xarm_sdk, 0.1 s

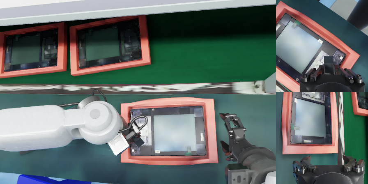R 350 -269 118, 43 26 -87, 89 6 46, 89. L 308 0 73, -14 -10 -98, -62 78 0, 24. Camera 315 -184 853, 19 22 -96, 4 -97 -22
right.set_servo_cartesian([349.7, -268.7, 118.1, 152.2, -11.8, 100.0])
right.set_gripper_position(846)
left.set_servo_cartesian([307.9, -0.3, 73.3, 179.7, -10.0, -141.4])
left.set_gripper_position(230)

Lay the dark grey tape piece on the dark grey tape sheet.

right.set_servo_cartesian([349.7, -268.6, 117.9, 152.2, -11.8, 100.1])
right.set_gripper_position(849)
left.set_servo_cartesian([309.6, 34.6, 79.5, 179.7, -9.9, -141.4])
left.set_gripper_position(130)
